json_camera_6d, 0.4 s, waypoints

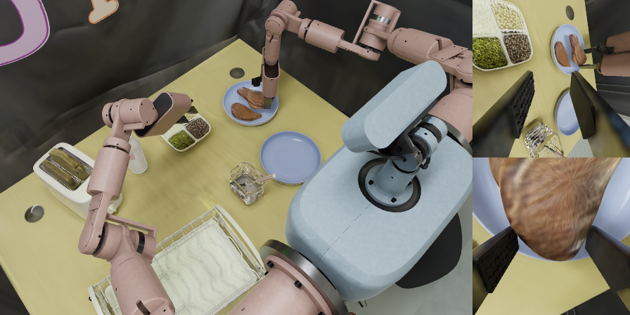R 114 -218 1391, 0 52 85, 1 -85 52, 68. L -144 -130 1150, 41 -11 91, 70 -60 -39, 35. Camera 1131, 0 -53 -85
{"right": {"position": [0.114, -0.218, 1.391], "rotation": [-1.000, -0.005, 0.005, 0.006, -0.852, 0.523], "gripper": 0.068}, "left": {"position": [-0.144, -0.130, 1.150], "rotation": [-0.588, -0.790, 0.171, 0.698, -0.603, -0.387], "gripper": 0.035}}

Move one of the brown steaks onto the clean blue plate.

{"right": {"position": [0.120, -0.220, 1.358], "rotation": [-1.000, 0.004, 0.002, -0.002, -0.853, 0.523], "gripper": 0.027}, "left": {"position": [-0.143, -0.128, 1.151], "rotation": [-0.590, -0.788, 0.176, 0.697, -0.607, -0.381], "gripper": 0.036}}
